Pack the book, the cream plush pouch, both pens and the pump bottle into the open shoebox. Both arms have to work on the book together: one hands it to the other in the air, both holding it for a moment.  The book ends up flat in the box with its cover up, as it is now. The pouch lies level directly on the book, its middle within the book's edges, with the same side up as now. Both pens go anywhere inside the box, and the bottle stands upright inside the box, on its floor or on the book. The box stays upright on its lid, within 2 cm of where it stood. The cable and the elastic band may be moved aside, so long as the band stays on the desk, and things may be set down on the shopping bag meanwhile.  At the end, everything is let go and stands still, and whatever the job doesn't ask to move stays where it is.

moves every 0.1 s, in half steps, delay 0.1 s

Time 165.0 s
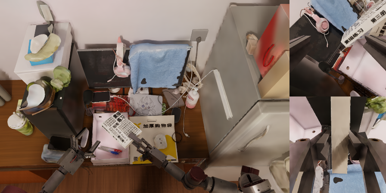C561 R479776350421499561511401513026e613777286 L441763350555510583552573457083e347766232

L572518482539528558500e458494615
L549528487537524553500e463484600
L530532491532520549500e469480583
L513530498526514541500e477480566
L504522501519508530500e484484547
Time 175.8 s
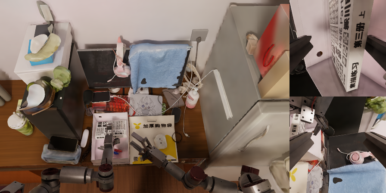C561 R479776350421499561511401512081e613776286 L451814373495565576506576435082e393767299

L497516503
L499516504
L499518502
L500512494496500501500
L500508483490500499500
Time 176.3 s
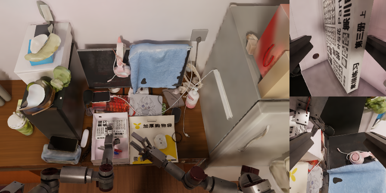C561 R479776350421499561511401512081e613776286 L450818374495565575505576435082e393767299

L501506479488500498500
L501506479487500500500
L501496485492500499500
L503488492496500499500
L501482496
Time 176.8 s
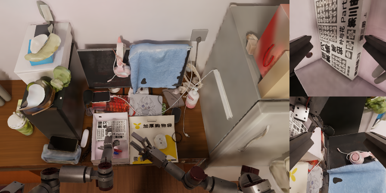C561 R479776350421499561511401512081e613776286 L450818370496572569506570428082e393767299

L501476498e503488516
L500474500e502486518
L499474502
L499476502
L500476500
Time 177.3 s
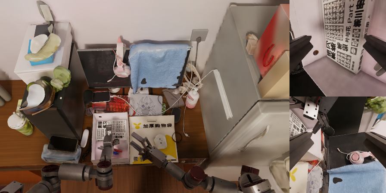C561 R479776350421499561511401512081e613776286 L450812369496572569506569428082e394765302

L500474500
L500474500
L502486501
L502496501
hold
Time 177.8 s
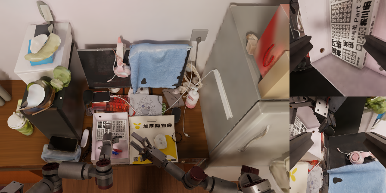C561 R479776350421499561511401512081e613776286 L450807369496572569506569428082e395763304

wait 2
L495498502e497500501
L487488508507500505500e492502499
L475474512518502508500e484504497
L463462515526502511500e472508495
L456452512530504510500e467510493
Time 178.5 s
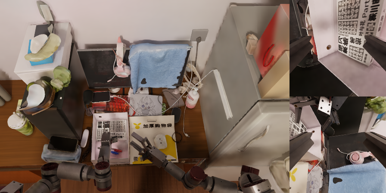C561 R479776350421499561511401512081e613776286 L447802371494565575502576435082e393764303

L454444505534506512500e458512492
L454436497536506512500e455512489
L455432484537506511500e452512486
L459434471538508507500e448510484
L461436459535510504500e445510483
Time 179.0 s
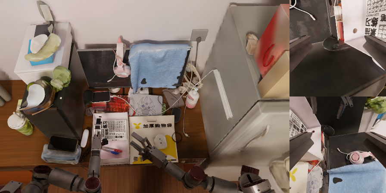C561 R479776350421499561511401512081e613776286 L436785371494536593492593463082e382766301

L462440451529512502500e445508481
L462446445525510500500e448506480
L463454443522508497500e452504479
L466460446516508495500e456502481
L466468452513508494500e459500484
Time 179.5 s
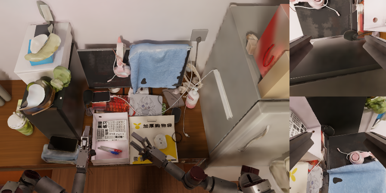C561 R479776350421499561511401512081e613776286 L427769357503512599490599488082e370768296

L469476462508506494500e465500486
L476482473505504498500e477500488
L485490482e488500492
L494498494e497502497
hold
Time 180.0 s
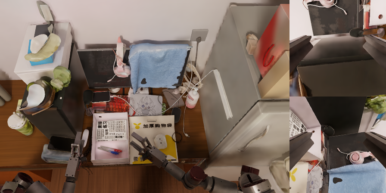C561 R479776350421499561511401512081e613776286 L422764349507506600493600495082e363768293

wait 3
R504500506497504503500e496502492
R517502525484512509500e491506489
R530506548471522517500e484508486
R545514564457532527500e474510483
R560526571447540532500e469512479
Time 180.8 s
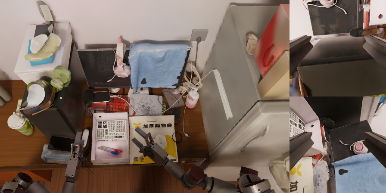C561 R484777358429502570523406525081e611777284 L422764349507506600493600495082e363768293

R574542568441544537500e465512473
R583560554434548543500e464512471
R587578536432552544500e460510469
R585588512432554542500e455508470
R578592489435552541500e457506470
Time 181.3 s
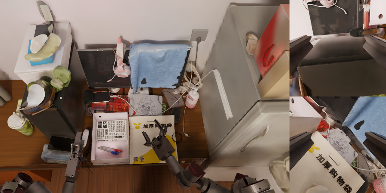C561 R506792372460528587571449549081e601780277 L422764349507506600493600495082e363768293

R565588472443548537500e461504472
R555584458449544531500e464502475
R540568452455538525500e469502479
R527550459466528518500e475500485
R513528475482516511500e488500492
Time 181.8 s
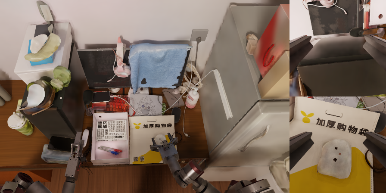C561 R521813364482560578596494527081e593781271 L422764349507506600493600495082e363768293

R503510491494504504500e497500497
hold
hold
hold
hold
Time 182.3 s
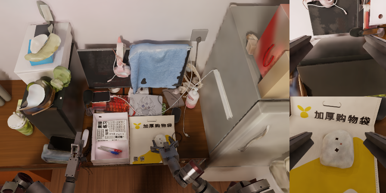C561 R522815361483564575597499523081e592781270 L422764349507506600493600495082e363768293

R501512503
R501524504
R501526504
R499524502
R499516502
R499516502
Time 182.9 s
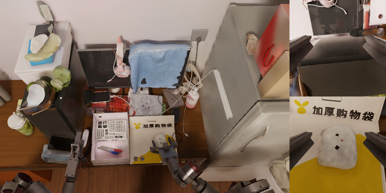C561 R521820362482564575597500523081e593781270 L422764349507506600493600495082e363768293

R499518504500502500500
R501518503e502500511
R500514500e506500513
R501512503
R500512500
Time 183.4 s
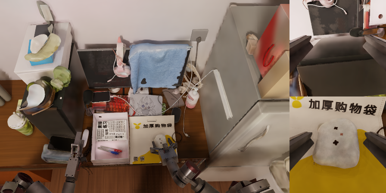C561 R522825362483564575598500522081e594781270 L422764349507506600493600495082e363768293

R500506500498500499495
R500502500498500499495
R500500500500500500491
R500500500500500500491
R500500500500500500491
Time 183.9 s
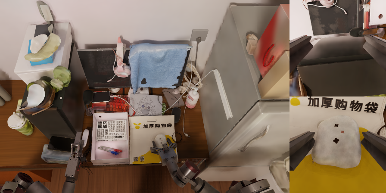C561 R522826362484564575598499522073e594781271 L422764349507506600493600495082e363768293

R499500502500500500491
R500500500500500500491
R500500500500500500491
R500500500500500500491
R500500500500500500491
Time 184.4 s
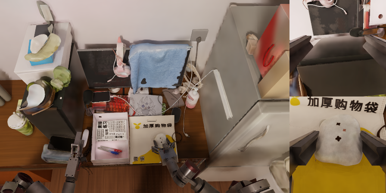C561 R522826362484564575598499522060e594781271 L422764349507506600493600495082e363768293

R500500500500500500495
R500500500500500500495
R500488500500500500495
R500476500500500500506
R499470502
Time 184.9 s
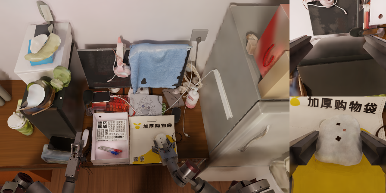C561 R522825362484565575598499522060e594781271 L422764349507506600493600495082e363768293

R500472500
R498484499
R497496501
R500498500
hold
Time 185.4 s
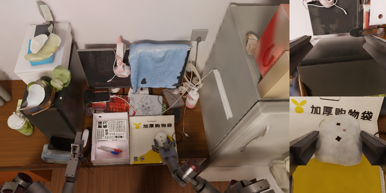C561 R522820362484564575598499522060e591781273 L422764349507506600493600495082e363768293

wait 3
R482488504499498502500e489498509
R432450514499494510500e454492535
R371400519495488520500e416478564
R332360510495480526500e390462579
R320336493497474527500e387448577
R349348477499474521500e403444562
